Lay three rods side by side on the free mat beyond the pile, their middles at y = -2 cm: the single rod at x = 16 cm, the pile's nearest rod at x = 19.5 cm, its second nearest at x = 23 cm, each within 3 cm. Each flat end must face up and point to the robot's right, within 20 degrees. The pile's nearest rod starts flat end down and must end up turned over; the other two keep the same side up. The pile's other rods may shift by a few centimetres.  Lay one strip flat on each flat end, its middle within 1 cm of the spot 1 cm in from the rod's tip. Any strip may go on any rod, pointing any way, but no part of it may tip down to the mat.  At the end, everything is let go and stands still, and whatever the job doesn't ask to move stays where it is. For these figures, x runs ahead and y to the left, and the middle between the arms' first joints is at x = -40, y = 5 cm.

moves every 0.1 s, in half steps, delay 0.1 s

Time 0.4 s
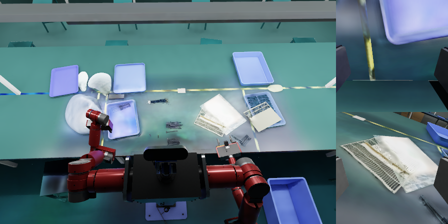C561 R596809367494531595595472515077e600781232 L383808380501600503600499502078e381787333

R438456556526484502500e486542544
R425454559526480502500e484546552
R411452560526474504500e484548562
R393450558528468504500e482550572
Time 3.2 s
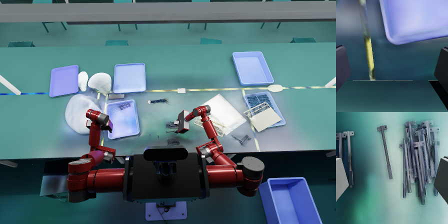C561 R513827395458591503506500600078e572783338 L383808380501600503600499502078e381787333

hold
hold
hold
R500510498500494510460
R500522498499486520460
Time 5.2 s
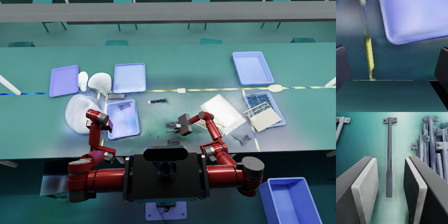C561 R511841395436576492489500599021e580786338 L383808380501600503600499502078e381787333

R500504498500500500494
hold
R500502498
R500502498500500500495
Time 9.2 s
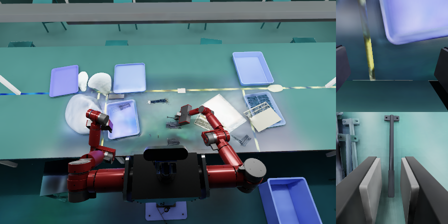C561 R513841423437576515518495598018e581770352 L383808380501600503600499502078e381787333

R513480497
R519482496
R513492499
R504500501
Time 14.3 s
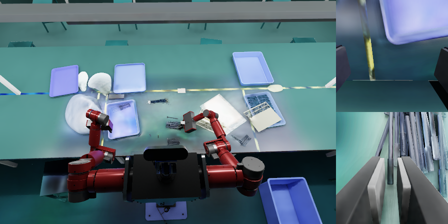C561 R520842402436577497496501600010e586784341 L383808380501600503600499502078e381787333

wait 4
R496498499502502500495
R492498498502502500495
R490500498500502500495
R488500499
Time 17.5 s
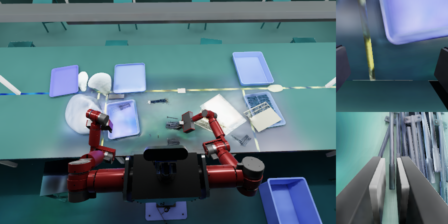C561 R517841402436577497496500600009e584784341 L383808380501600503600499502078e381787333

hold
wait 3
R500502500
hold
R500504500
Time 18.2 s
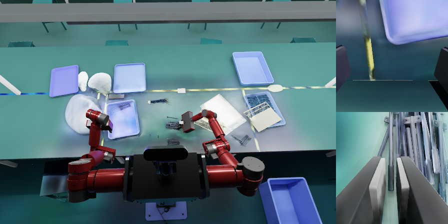C561 R517841402436577497495500600009e584783341 L383808380501600503600499502078e381787333

R500504500
R500504500
R500504500
hold
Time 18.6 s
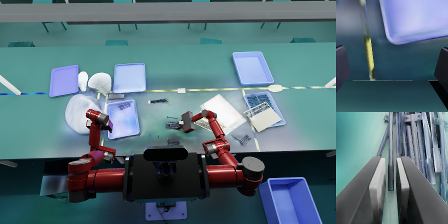C561 R517842402436577497495500600009e584783341 L383808380501600503600499502078e381787333

hold
hold
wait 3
R500502500500500500495
R500502500500500500495
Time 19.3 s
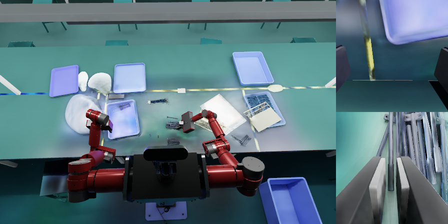C561 R517842402436577497495500600006e584783341 L383808380501600503600499502078e381787333

hold
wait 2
R500500500500500500509
hold
hold
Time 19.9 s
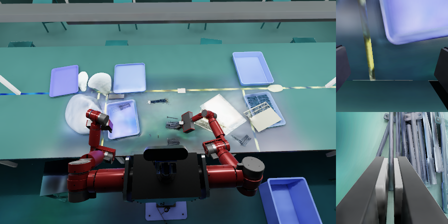C561 R517842402436577497495500600004e584783341 L383808380501600503600499502078e381787333

hold
R500486500500500500507 L516500502500500498500
R500470500 L530500503499500496500
R499462514504504501500 L561500504498500489500
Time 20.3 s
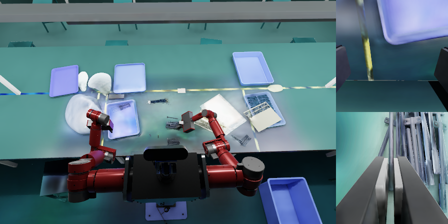C561 R517840402436577497495500600004e584783341 L385808380502600503600498502078e383787334

R499462531508508500500 L585500507499500485500
R498478565515516495500 L597502508500500484500
R497492594522522495500 L599502508500500484500
R496496600524524495500 L599500506500502484500
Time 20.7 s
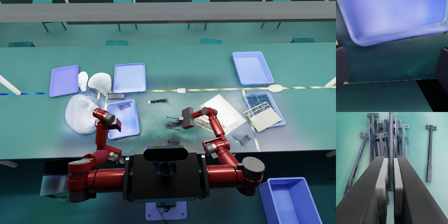C561 R517835412437577509504491600004e584781343 L402808382512599503599488502078e392787334

R495498602524524495500 L599500506500502484500
R494506581517518496500 L599502506497500485500
R496512563513512497500 L597502506497500485500
R497522542506506499500 L597500506500500484500
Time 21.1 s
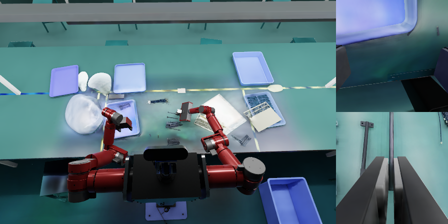C561 R516836432443576531519476595004e581775348 L422808383523597502597477502078e404786334

R498528526 L597500506500500484500
R499520512 L589500504499502485500
R499506504 L582500502499502487500
R500504502 L555500502498500491500
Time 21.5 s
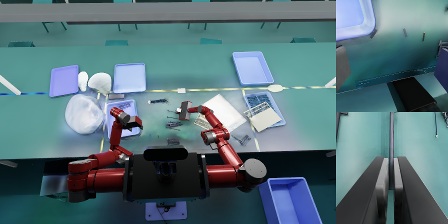C561 R516841436444576533521474594004e580766354 L442809385534594502594466502078e412785333

L533500501
L516500500
L506500499e491502502
Le489502502
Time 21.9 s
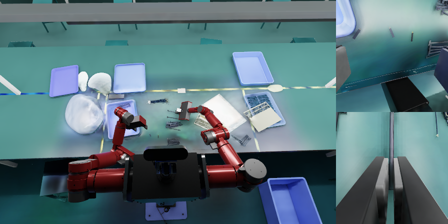C561 R516841437444576533521474594004e580765355 L448809385537593501593463502078e415784332

hold
hold
R500502500500500500514
R500502500500500500512
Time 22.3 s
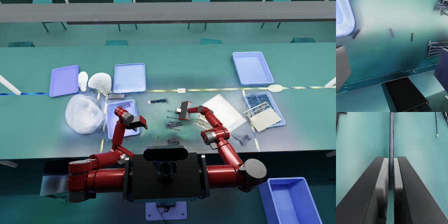C561 R516841437444576533521474594008e580765355 L448809385537593501593463502078e414785332

hold
hold
hold
hold
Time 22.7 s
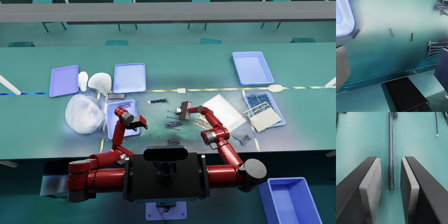C561 R516841437444576533521474594016e580765354 L448809385537593501593463502078e414785332

R504488499500500500506
R506474499500500500506
R515480497
R519484496
R513494497
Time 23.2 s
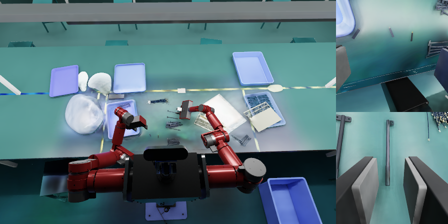C561 R517836436443576533521474594022e581770352 L448809385537593501593463502078e414785332

R506500499
hold
hold
hold
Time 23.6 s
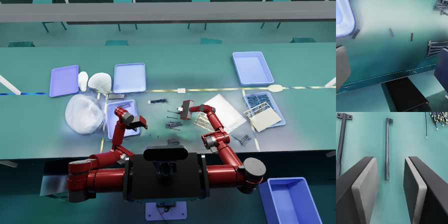C561 R518836436444576533521474594022e582773350 L448809385537593501593463502078e414785332

hold
R501500486498500502507
R500500473496500501507
R503504443489500502500
R503502416485500505500
R504504400482500506500
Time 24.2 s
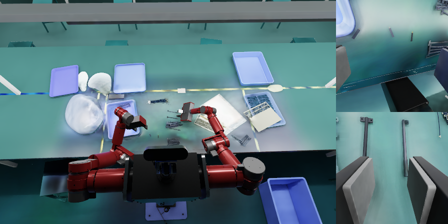C561 R518835427442576528521480596029e583779344 L448809385537593501593463502078e414785332

R503504396482500506500
R504504400484502507500
R503504404484502507500e525542444
R502508427487500505500e521528460
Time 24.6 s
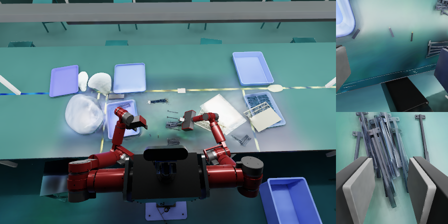C561 R519835406438576519523494597029e586791332 L448809385537593501593463502078e414785332

R506514446489500502500
R502514472
R500518492
R500512498
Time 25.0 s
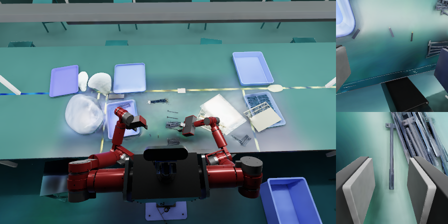C561 R519837397437576515523500597029e589795326 L448809385537593501593463502078e414785332

hold
hold
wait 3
R493508505500500500495
R486516509500500500495
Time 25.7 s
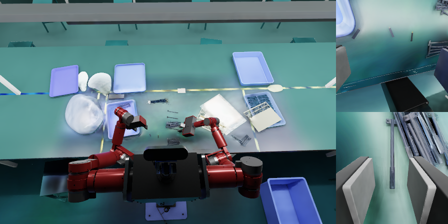C561 R519839397437576515523500597028e589795326 L448809385537593501593463502078e414785332

R488516506500500500493
R494512501500500500493
R498508500500500500493
R500504498500500500494
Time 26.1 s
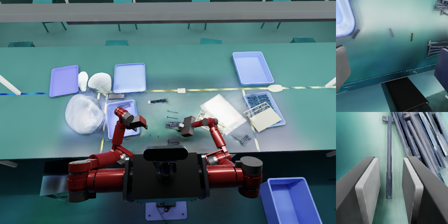C561 R518842398437576515523500597018e587795326 L448809385537593501593463502078e414785332

hold
R500502498
R500502498500500500495
R500502500500500500495
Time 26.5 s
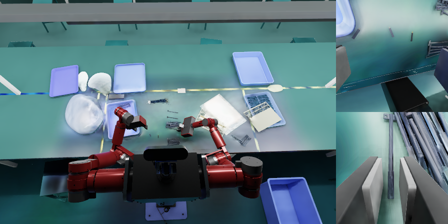C561 R518842397437576515523500597013e587795326 L448809385537593501593463502078e414785332

R502500500500500500495
R502500500500500500495
R500500500500500500495
hold
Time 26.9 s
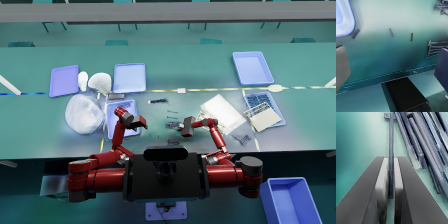C561 R518842397437576515523500597004e588795326 L448809385537593501593463502078e414785332

hold
hold
R500500500500500500507
hold
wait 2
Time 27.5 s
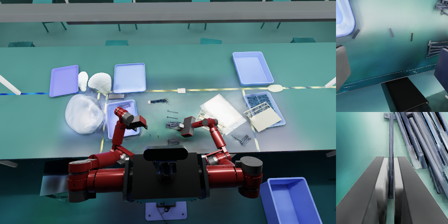C561 R518842397437576515523500597004e588795326 L448809385537593501593463502078e414785332

R499498494 L501496506499498487495
R501494488 L504494511499498477495
R499476487 L507488524497494460493
R496460489 L510480535494492443493
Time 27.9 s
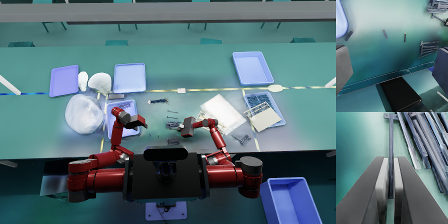C561 R518841396437576515523500597004e587795325 L449808387549587501587451504072e413785332

R478442497499496506500 L513478540494490437493
R461430501497490512500 L515480540492490435493
R441434509496484520500 L528492531492490443493e481508494
R429446515494480525500 L539500525495492452493e490510490
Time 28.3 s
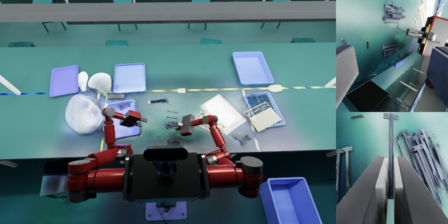C561 R512829395432572509518504598004e585793329 L454803395583556502555417511062e410785332

R425448516494480525500 L551514512495496468493
R423448513494480525500 L554520504496496481493
R427450512492480525500 L543516500499498487493
R432452511493482523500 L527510498499500494493
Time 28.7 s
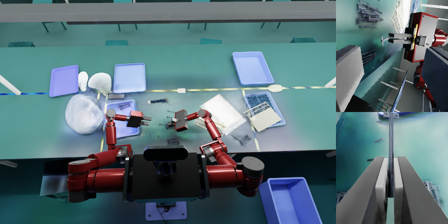C561 R496819397419558495501510599004e579784339 L464805398593536504535408515052e411786330

R453464510496488516500 L513504499498500498493
R470476505498492510500 L504502499500500498493
R487490503499496506500 L502500498500500500493
R496496501 L500500498500500500493
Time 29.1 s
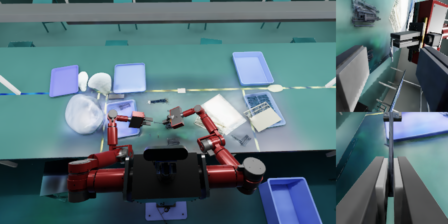C561 R487813399414549486492513599004e575775347 L466806398594534504533407516042e412787329

L500500500500500500493e490504500
L500502500500502500493e490504500
L500502500500502500495
L500498500
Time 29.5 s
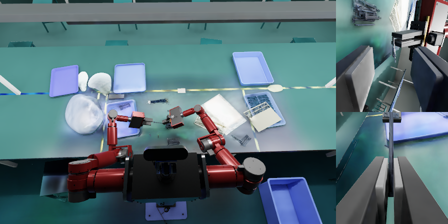C561 R487813399414549486491513599004e574774347 L466807398594534503534407516033e411787329

hold
hold
hold
hold
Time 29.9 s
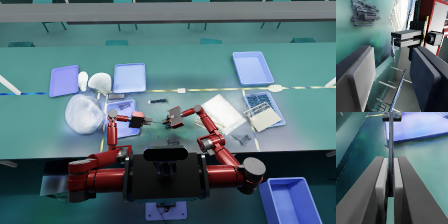C561 R487813399414549486491513599004e574774347 L466806397594534503533407515032e411787329

hold
L512504501
L522508501
L531510501
L533512499
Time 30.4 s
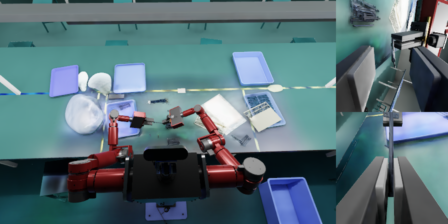C561 R487813399414549486491513599004e574774347 L469808398594534504533407516032e412787329

L529510498
L525508499
L513504499500500500495e495506497
L504500499500500500495e490506498
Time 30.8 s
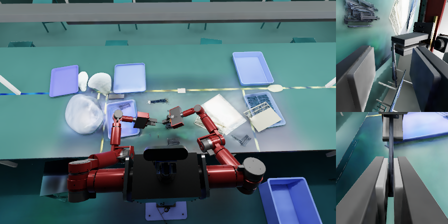C561 R487813399414549486491513599004e574774347 L474809398594534504533407516030e414786329

L498502500500500500493
L500500500500500500493
L500500500500500500493
L500500500500500500493
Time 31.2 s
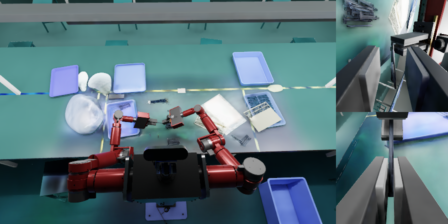C561 R487813399414549486491513599004e574774347 L475809398594534504533407516021e413787328

L500500500500500500493
L500500500500500500493
L500500500500500500494
L500500500500500500495
